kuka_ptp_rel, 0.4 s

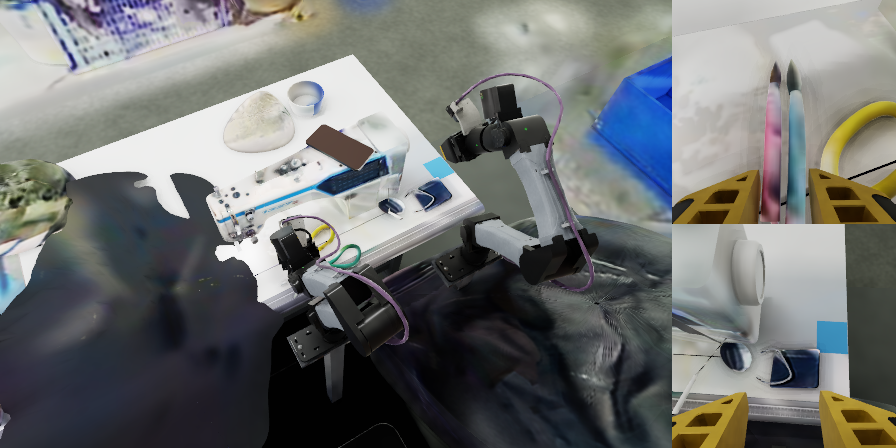R joints -13 43 62 -70 -11 -14, 188 -220 264, 64 5 -77, 8 -100 0, 36. L joints 7 57 5 7 20 14, 243 183 38, 71 -26 -66, -29 -95 6, 23. Camera -317 379 1100, 46 -25 -85, -48 -88 0

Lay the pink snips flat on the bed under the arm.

R: GRIP(36.2)
L: PTP_REL {A1 4.94, A2 7.50, A3 -0.04, A4 5.81, A5 3.22, A6 3.65}
L: GRIP(10.5)
